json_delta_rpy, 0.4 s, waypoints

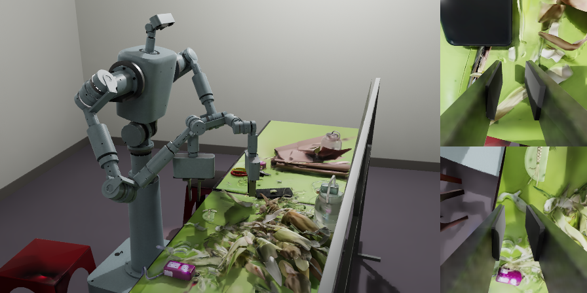R 356 -301 129, 0 1 -100, 95 31 0, 25. L 504 -9 41, 1 1 -100, 43 -90 0, 27. Camera 966 -1674 887, -32 88 -34, 94 34 0

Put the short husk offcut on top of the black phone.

{"right": {"position": {"x": -0.1, "y": 0.1, "z": 0.0}, "grip": 0.27}, "left": {"position": {"x": 5.7, "y": 6.0, "z": -29.9}, "rotation": {"roll": -0.2, "pitch": 0.2, "yaw": -1.0}, "grip": 0.25}}
